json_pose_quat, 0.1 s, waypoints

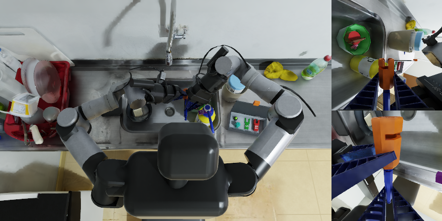R 317 -67 276, -32 55 -77, -11 -83 -55, 13. L 393 -66 264, 23 -80 -56, 8 -55 83, 28. Camera -18 29 1218, 33 0 -94, -1 -100 0
{"right": {"position": [0.317, -0.067, 0.276], "rotation": [0.292, -0.941, 0.006, 0.172], "gripper": 0.013}, "left": {"position": [0.393, -0.066, 0.264], "rotation": [0.463, 0.877, 0.091, 0.085], "gripper": 0.028}}

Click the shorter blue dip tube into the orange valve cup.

{"right": {"position": [0.321, -0.068, 0.275], "rotation": [0.291, -0.941, 0.001, 0.174], "gripper": 0.000}, "left": {"rotation": [0.465, 0.877, 0.092, 0.085], "gripper": 0.000}}
